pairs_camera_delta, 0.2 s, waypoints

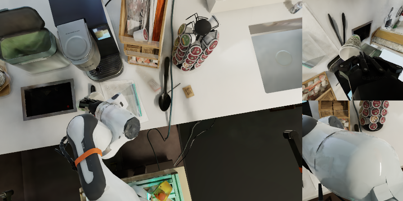R -279 0 843, -65 -25 72, -73 -7 -68, 8. Camera 1028, 0 -14 -99

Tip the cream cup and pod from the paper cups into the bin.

position x=+82 y=+3 z=+7 rotation rx=+0.1 ry=+17.6 rz=-0.9 grip=+1
